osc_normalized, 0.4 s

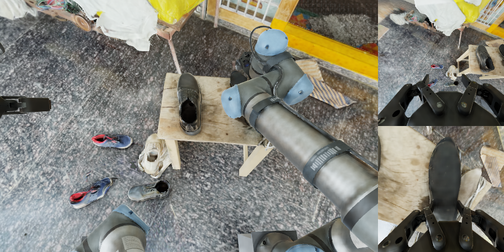R 545 -253 556, 2 -11 -99, 41 -91 10, 64. L 379 362 850, 49 1 -87, 0 -100 0, 88. Camera 134 7 1292, 39 -2 -92, -3 -100 1

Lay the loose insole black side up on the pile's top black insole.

[-0.005, 0.001, -0.025, 0.000, 0.000, 0.000, 0.46, 0.000, 0.000, 0.000, 0.000, 0.000, 0.000, -1.00]
